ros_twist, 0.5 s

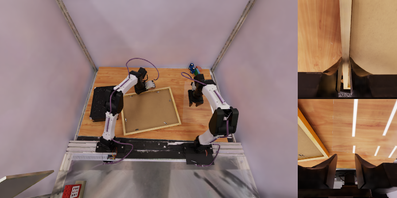R 285 -287 121, 16 1 -99, 0 -100 -1, 42. L 430 123 64, 16 -15 -98, -97 -20 -13, 15. Camera -167 14 959, 51 2 -86, 1 -100 -2

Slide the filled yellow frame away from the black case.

right_twist: {linear: {x: 0.000, y: 0.000, z: 0.000}, angular: {x: 0.00, y: 0.00, z: 0.00}}
right_gripper: {position: 0.042}
left_twist: {linear: {x: 0.004, y: -0.038, z: -0.067}, angular: {x: -0.01, y: 0.21, z: -0.16}}
left_gripper: {position: 0.000}
